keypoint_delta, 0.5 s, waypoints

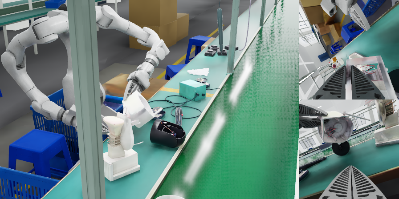R -211 850 1662, 92 21 -32, -37 36 -85, 0. L -106 673 1652, -41 43 -80, 58 80 14, 15. Camera 888, 0 38 93, 100 0 0

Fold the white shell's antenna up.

R500500500 L519525515468494515476529534
